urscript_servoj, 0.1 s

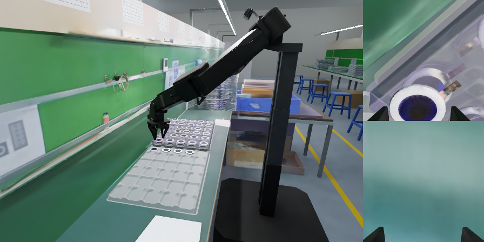R joints -35 48 70 -104 -64 -42 56, 385 -245 125, 26 5 -96, 18 -98 -1, 57. L joints 50 -30 -76 49 58 -17 -60, 498 272 47, 2 -1 -100, -64 -77 -1, 45. Camera 113 1248 472, 25 -92 -31, -97 -26 0
servoj([-0.6172, 0.8356, 1.2252, -1.8073, -1.1108, -0.7354, 0.9735]) # right
rq_move(110) # right
servoj([0.8692, -0.5266, -1.3188, 0.8495, 1.0113, -0.3029, -1.0449]) # left
rq_move(141) # left

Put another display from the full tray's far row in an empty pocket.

servoj([0.8676, -0.5179, -1.3242, 0.8251, 1.0075, -0.3188, -1.0340]) # left
rq_move(137) # left
